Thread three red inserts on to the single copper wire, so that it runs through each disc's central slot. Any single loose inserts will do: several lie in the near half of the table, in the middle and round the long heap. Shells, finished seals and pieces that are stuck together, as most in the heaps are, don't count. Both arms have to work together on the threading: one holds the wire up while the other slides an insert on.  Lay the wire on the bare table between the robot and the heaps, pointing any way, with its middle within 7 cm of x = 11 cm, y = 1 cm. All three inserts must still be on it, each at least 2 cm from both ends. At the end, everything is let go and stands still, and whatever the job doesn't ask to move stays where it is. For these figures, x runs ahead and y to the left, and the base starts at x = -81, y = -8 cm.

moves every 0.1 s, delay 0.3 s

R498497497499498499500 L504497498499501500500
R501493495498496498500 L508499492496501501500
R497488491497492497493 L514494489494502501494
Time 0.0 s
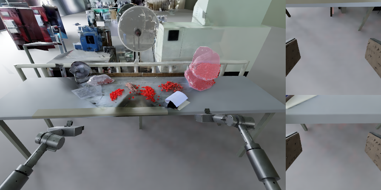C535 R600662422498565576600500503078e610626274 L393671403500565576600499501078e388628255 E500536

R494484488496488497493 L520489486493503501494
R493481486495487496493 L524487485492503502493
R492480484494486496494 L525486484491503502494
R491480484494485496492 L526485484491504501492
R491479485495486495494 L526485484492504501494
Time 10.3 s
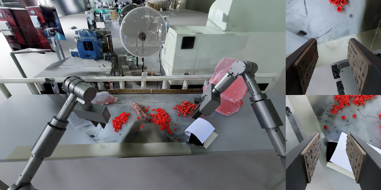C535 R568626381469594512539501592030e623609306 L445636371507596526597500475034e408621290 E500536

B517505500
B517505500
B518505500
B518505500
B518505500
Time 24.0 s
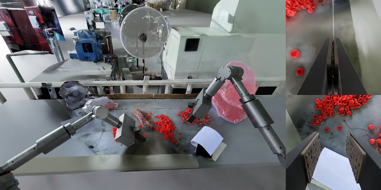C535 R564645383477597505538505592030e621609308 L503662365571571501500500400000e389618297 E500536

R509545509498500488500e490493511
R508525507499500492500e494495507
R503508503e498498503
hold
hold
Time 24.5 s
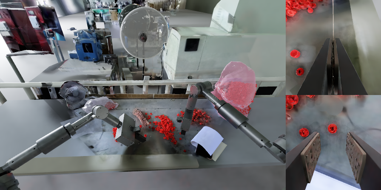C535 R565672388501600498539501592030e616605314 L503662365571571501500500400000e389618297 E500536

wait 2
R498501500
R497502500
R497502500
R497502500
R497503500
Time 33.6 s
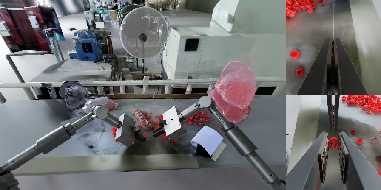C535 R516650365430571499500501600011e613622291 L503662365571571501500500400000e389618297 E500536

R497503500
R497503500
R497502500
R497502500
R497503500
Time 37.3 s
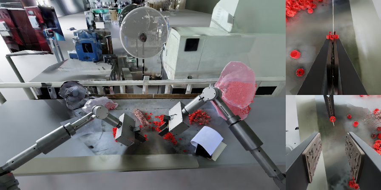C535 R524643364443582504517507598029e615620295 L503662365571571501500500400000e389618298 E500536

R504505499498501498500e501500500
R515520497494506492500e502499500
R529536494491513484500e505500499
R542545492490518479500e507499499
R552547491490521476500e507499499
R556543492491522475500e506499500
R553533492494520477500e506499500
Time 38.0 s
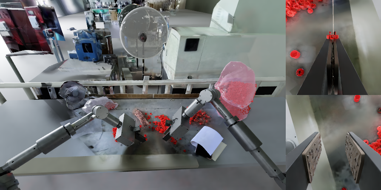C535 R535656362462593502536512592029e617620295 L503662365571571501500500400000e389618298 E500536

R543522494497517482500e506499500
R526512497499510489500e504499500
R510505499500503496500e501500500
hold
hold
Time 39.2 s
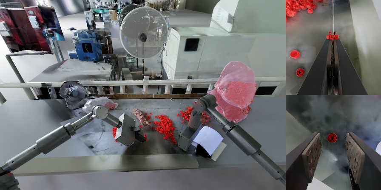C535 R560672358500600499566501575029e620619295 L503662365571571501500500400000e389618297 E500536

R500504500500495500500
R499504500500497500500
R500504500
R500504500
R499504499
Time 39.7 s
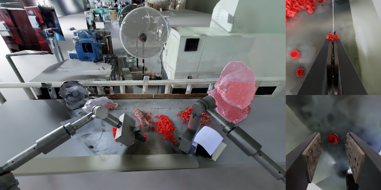C535 R560675358500600499558501582029e621619295 L503662365571571501500500400000e389618298 E500536

R499504499
R500504500
R500500500
R500500500
R500501500
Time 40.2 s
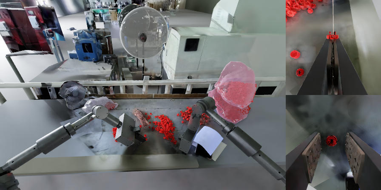C535 R561676358500600499558501582029e622619295 L503662365571571501500500400000e389618298 E500536

R500499499
R500499499
hold
R501500500500500500478
R500499500500500500478
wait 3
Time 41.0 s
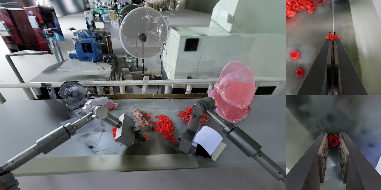C535 R560676358500600499558501582011e622619295 L503662365571571501500500400000e389618297 E500536

hold
R500500500500500500505
hold
R500492500
R500484500
R495479501502496505500
R489476503503492511500
R484481504504490513500
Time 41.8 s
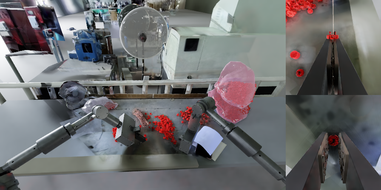C535 R561675357501600499558501582011e622619294 L503662365571571501500500400000e389618297 E500536

R481485504504490513500
R480486504504490514500
R479486504504490514500
R480487504504490513500
R480486504504490513500
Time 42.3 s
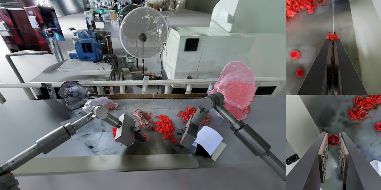C535 R551663360476597504541506591011e625619292 L503662365571571501500500400000e389618298 E500536

R479486504504490514500
R479486504504490514500
R479486504504490514500
R479486504504490514500
R479486504503490513500
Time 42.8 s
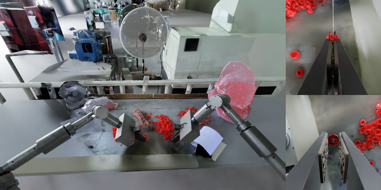C535 R541655362452587505520506598011e626620290 L503662365571571501500500400000e389618298 E500536

R479485504503490513500
R481487503503493510500
R481487504502496507500
R485494502501498503500
R489499501
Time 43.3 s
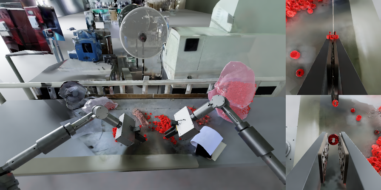C535 R530648364432574499501502600011e623621290 L503662365571571501500500400000e389618298 E500536

R491500501
R494500500
R496501500
R495502500
R494502500
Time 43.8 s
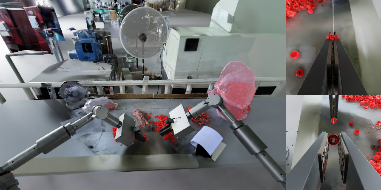C535 R524647365430571499499501600011e620621291 L503662365571571501500500400000e389618298 E500536

R495502500
R495502500
R497501500
hold
hold
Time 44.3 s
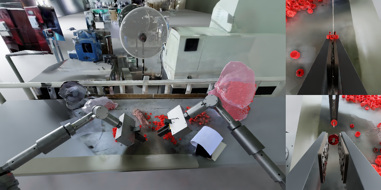C535 R522648365430571499499501600011e619621291 L503662365571571501500500400000e389618298 E500536

hold
R498501500
R496501501
R494501501
R494501500
R495502500
R496503500
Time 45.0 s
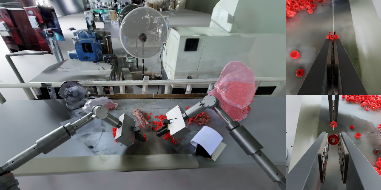C535 R520648366430571499499501600011e618621292 L503662365571571501500500400000e389618298 E500536

R498502500
hold
hold
hold
R499500500
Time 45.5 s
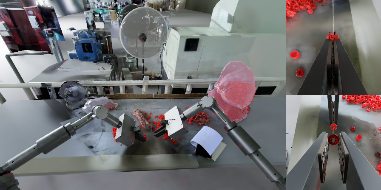C535 R518650366430571499500501600011e616621292 L503662365571571501500500400000e389618298 E500536

R498501500
R497501500
R497501500
R497501500
R497501500
R497501500
R497502500
R497502499
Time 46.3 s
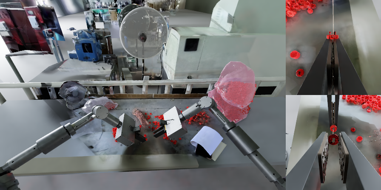C535 R517650366430571499499501600011e615622292 L503662365571571501500500400000e389618298 E500536

R497502499
R497503500
R497503500
R497502500
R497502500
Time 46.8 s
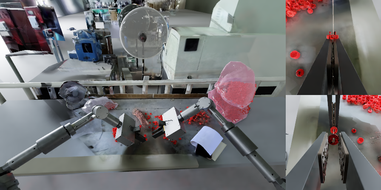C535 R515651365430571499500501600011e614622292 L503662365571571501500500400000e389618298 E500536

R497503500
R497503500
R497503500
R497503500
R497502500
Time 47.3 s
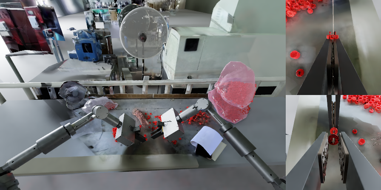C535 R514653365430571499500501600011e614622292 L503662365571571501500500400000e389618298 E500536

R497502500
R497502500
R497503500
R497503500
R497502500
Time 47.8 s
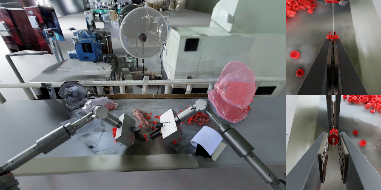C535 R512654365430571499500501600011e613622292 L503662365571571501500500400000e389618298 E500536

hold
hold
hold
hold
R500501500500500501514
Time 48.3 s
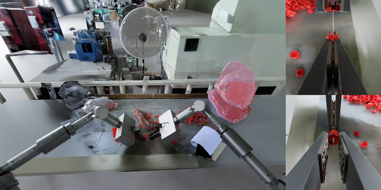C535 R511655365430571499500501600011e612622292 L503662365571571501500500400000e389618298 E500536

R500500500500500501510
hold
hold
hold
hold
R506494500
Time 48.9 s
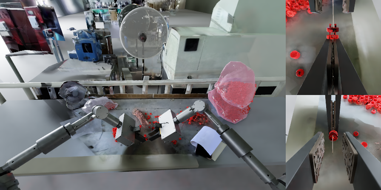C535 R511655366430571499499501600021e612622292 L503662365571571501500500400000e389618297 E500536

R512489500
R519483502500500498508
R524479502500500496508
R521482504500500489500
R518487505500500483500
R514488506501499486500
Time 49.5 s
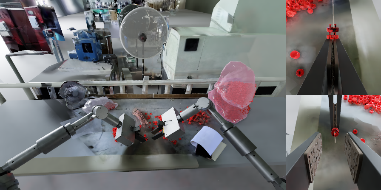C535 R516650365431572498499502600028e614621293 L503662365571571501500500400000e389618298 E500536

R512490505501499490500
R507495503500500495500
R502498501
hold
hold
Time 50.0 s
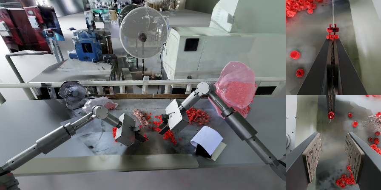C535 R524643367448586498499502600028e616614304 L503662365571571501500500400000e389618297 E500536

R516522505501499490500e502496505
R560565519501498469500e507487515
R601581530501499455500e510479523
R592553526501501463500e509482519
R542517513500501484500e504491508
R507501503
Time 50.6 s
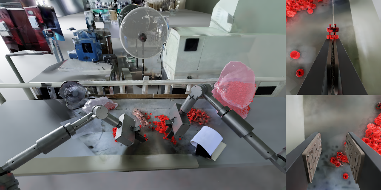C535 R549666374486599498498501600028e618611308 L503662365571571501500500400000e389618297 E500536

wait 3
R499502500
R499503500
R498503500
R498504501
R498504501
R498503500
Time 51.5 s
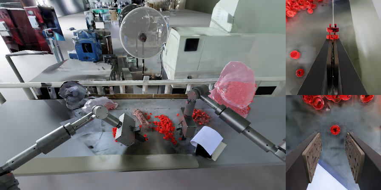C535 R560671378501600498499502600028e620607312 L503662365571571501500500400000e389618297 E500536

R498503500
R498503501
R498503501
R498503501
R499504500
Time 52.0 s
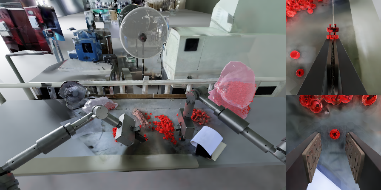C535 R559673378501600498499502600028e619607311 L503662365571571501500500400000e389618297 E500536

R499504500
R499504500
R499504500
R500503500
R500503500e498505495
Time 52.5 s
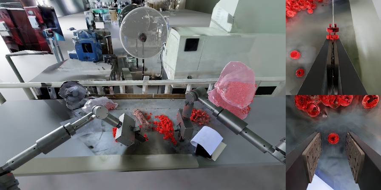C535 R559675378501600499499501600028e618607311 L503662365571571501500500400000e389618298 E500536

R500500500
R500500500
hold
hold
R500500500500500500479
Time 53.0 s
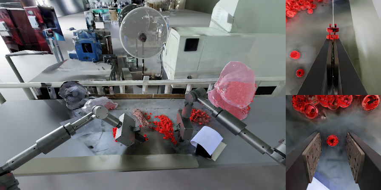C535 R558676379501600499499501600028e616608311 L503662365571571501500500400000e389618298 E500536

R500500500500500500479
R500500500500500500495
hold
hold
hold
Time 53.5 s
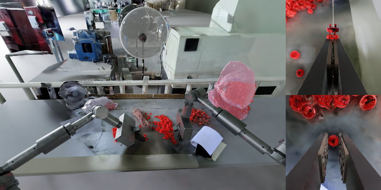C535 R558676379501600499499501600011e617608311 L503662365571571501500500400000e389618297 E500536

R500500500500500500505
hold
R500492500
R500485500
R494479498500500506500
R488475496500500512500
R484476495500500515500
R480482491500500516500
R477484490500501517500
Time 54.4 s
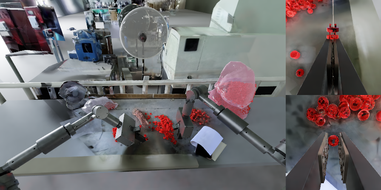C535 R555669377494600499498501600011e618608310 L503662365571571501500500400000e389618297 E500536

R477484491500501517500
R478483491500500517500
R478483490500500517500
R477484490499501517500
R477483490499501517500
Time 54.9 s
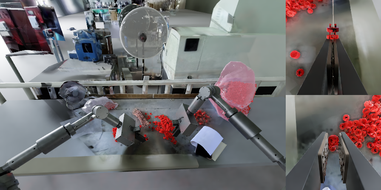C535 R545659373464593499499501600011e622613303 L503662365571571501500500400000e389618298 E500536

R477483490500500516500
R477483491500500516500
R480486492500500512500
R484489493500501506500
R487495496
